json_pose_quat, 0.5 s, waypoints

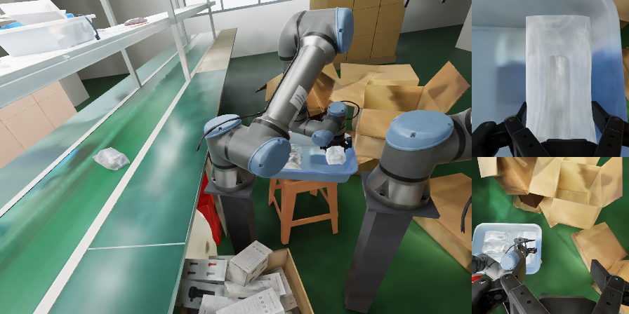R 371 -306 435, 50 2 -87, 1 -100 -1, 87. L 480 -133 -195, 34 -8 -94, 2 -100 9, 82. Camera -568 -6 543, 75 30 -58, 27 -95 -14
{"right": {"position": [0.371, -0.306, 0.435], "rotation": [0.006, -0.966, -0.006, -0.257], "gripper": 0.087}, "left": {"position": [0.480, -0.133, -0.195], "rotation": [0.044, 0.984, 0.015, 0.170], "gripper": 0.082}}

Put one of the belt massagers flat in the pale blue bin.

{"left": {"position": [0.479, -0.135, -0.226], "rotation": [0.049, 0.984, 0.016, 0.172], "gripper": 0.043}}
